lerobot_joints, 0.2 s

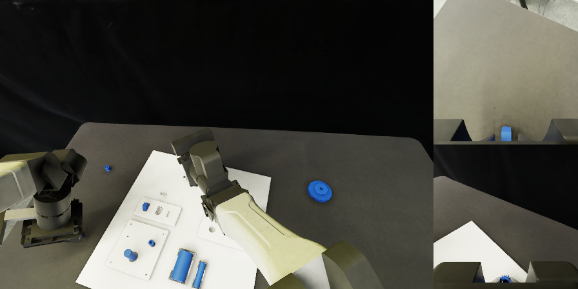R joints 32 136 94 16 -2 -1, 532 93 38, 74 52 -42, 57 -82 0, 13. L joints 10 113 80 -66 -26 -109, 327 346 25, -22 41 -89, 89 46 0, 31. Camera 198 -25 569, 62 9 -78, 10 -99 -3
{"right_j1.pos": 32.4, "right_j2.pos": 135.6, "right_j3.pos": 94.1, "right_j4.pos": 16.4, "right_j5.pos": -2.4, "right_j6.pos": -1.2, "right_grip.pos": 17, "left_j1.pos": 10.1, "left_j2.pos": 113.5, "left_j3.pos": 80.0, "left_j4.pos": -65.5, "left_j5.pos": -26.2, "left_j6.pos": -109.3, "left_grip.pos": 42}

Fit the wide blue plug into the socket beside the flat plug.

{"right_j1.pos": 32.3, "right_j2.pos": 136.3, "right_j3.pos": 98.0, "right_j4.pos": 10.0, "right_j5.pos": -2.5, "right_j6.pos": -1.2, "right_grip.pos": 0, "left_j1.pos": 10.1, "left_j2.pos": 113.5, "left_j3.pos": 80.0, "left_j4.pos": -65.5, "left_j5.pos": -26.2, "left_j6.pos": -109.3, "left_grip.pos": 43}
